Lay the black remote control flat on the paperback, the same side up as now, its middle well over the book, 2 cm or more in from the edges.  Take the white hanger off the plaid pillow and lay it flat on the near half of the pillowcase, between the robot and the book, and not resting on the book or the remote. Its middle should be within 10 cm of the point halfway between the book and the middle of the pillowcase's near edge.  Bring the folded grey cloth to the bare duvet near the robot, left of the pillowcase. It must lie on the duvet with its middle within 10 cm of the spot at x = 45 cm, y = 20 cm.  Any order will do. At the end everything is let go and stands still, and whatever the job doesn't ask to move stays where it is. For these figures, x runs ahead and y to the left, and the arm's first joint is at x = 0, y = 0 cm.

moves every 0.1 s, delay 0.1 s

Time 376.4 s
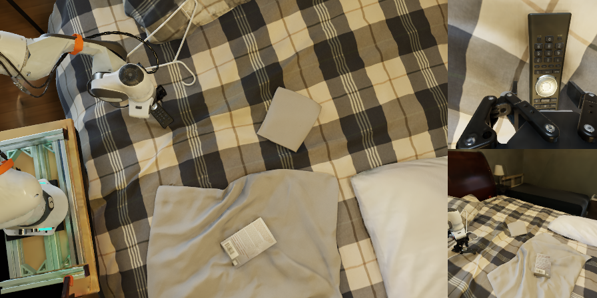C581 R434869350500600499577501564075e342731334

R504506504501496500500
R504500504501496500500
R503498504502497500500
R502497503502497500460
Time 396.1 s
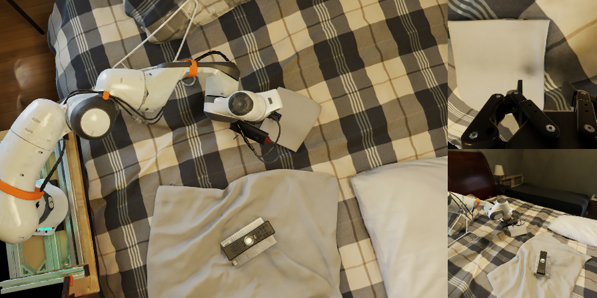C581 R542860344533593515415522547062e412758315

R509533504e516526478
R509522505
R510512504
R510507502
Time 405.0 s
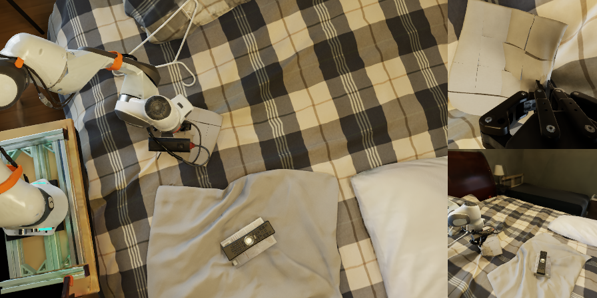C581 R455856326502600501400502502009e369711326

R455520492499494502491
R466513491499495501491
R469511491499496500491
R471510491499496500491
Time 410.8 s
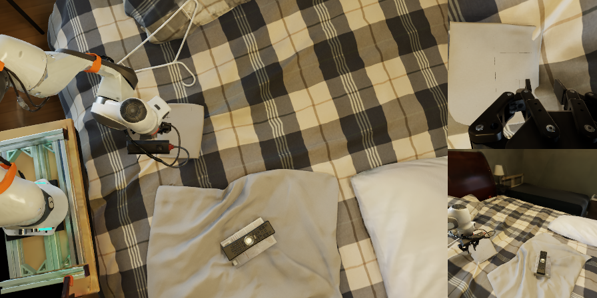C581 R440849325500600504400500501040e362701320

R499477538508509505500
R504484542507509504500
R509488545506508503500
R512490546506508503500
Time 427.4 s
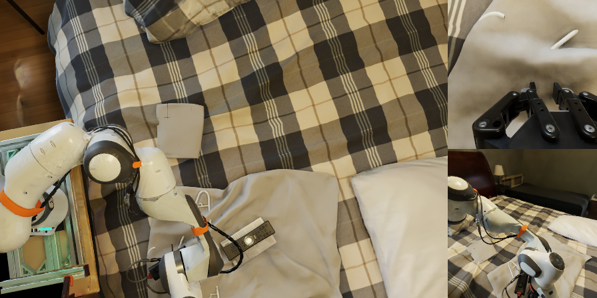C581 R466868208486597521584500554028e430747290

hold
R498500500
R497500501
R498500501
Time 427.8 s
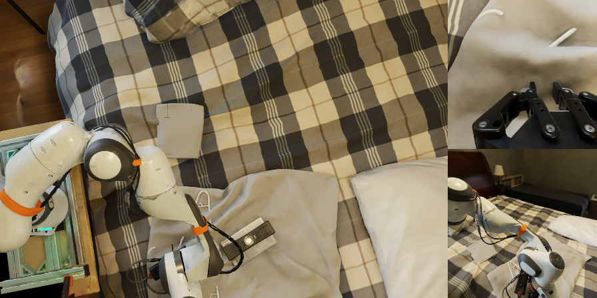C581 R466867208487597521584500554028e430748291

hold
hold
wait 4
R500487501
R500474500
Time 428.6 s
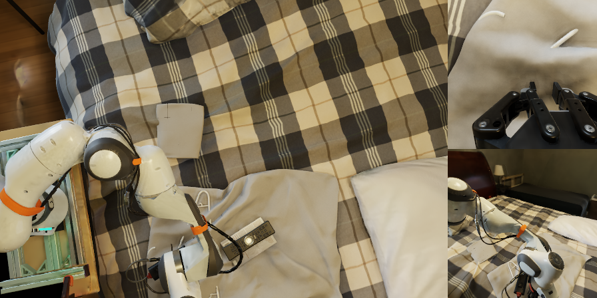C581 R466867208487597521584500554028e429748292

R500462501500500500540
R499455503500500500540e493480512
R497452505501500501540e492477512
R496452506501500501540
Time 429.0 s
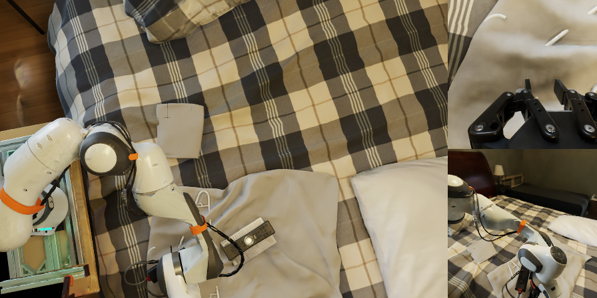C581 R467856207488597520584499554050e428745294

R494453505501500502538
R494454504501500502529
R494455504501501502520
R494455504501501502511
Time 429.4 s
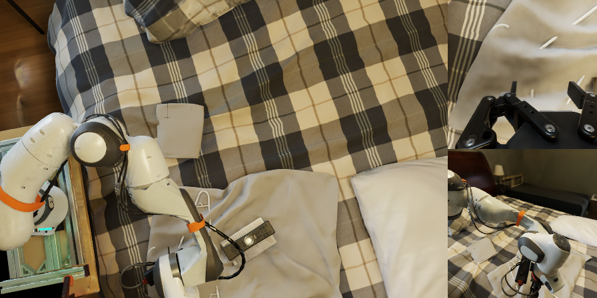C581 R467843207488597519584500555086e425740297

R495469504
R495482504
R495493504501502502500
R494498503501502503500
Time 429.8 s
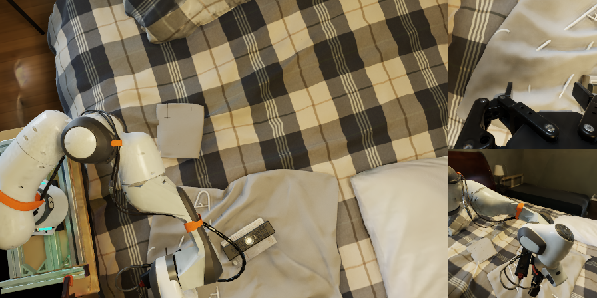C581 R467835208489597520583498555088e424736298

R494499502501501503500
R496499502
R499499502
R501500502
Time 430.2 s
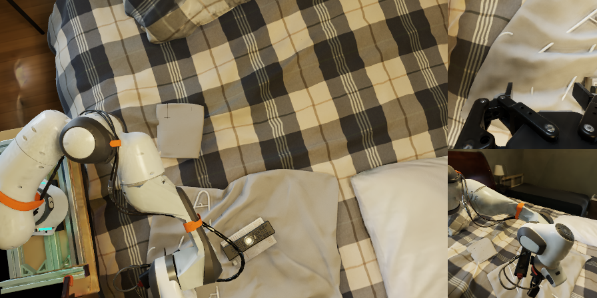C581 R466835208486597520584500555088e424735298

hold
R501501499
R501502498
R501502496
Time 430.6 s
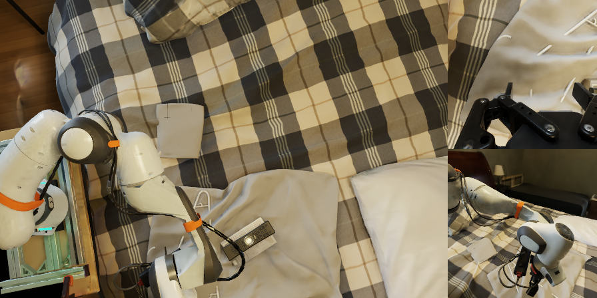C581 R466834209486597521584500554088e424734298

R501501496
R501501496
R502500497
R502500499
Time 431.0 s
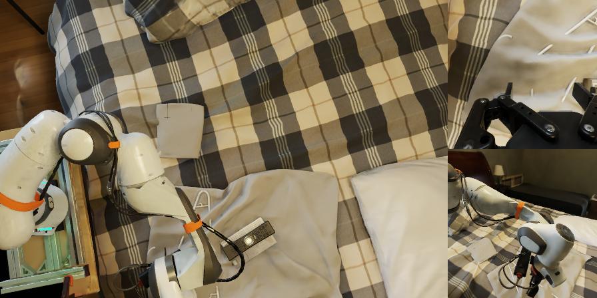C581 R465835208487597521584500554088e424733297

R502500500
R502500500
hold
hold
hold
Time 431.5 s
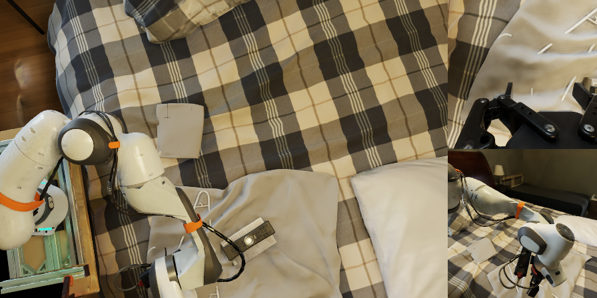C581 R466835208487597521584500554088e424733297

hold
hold
hold
hold
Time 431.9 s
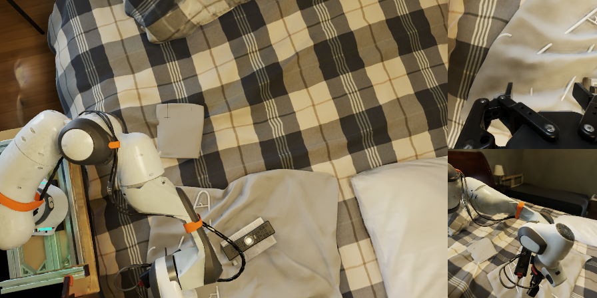C581 R466835208487597521584500554088e424733297

hold
hold
hold
hold
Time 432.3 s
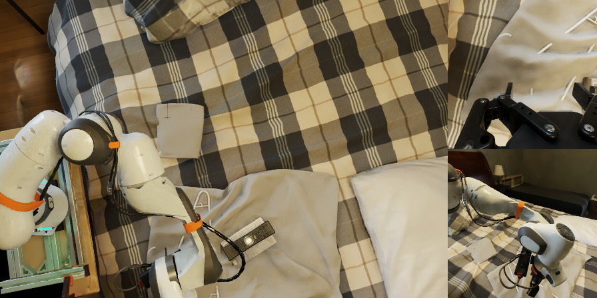C581 R466835208487597521584500554088e424733297

hold
hold
hold
hold
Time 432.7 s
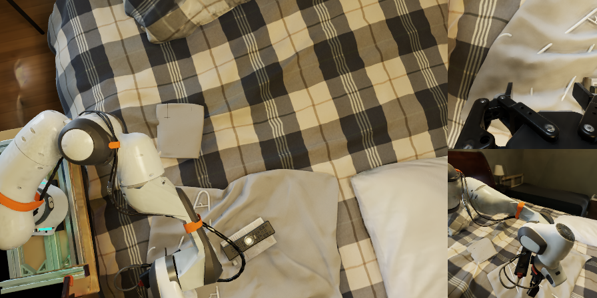C581 R466835208487597521584500554088e424733297

done
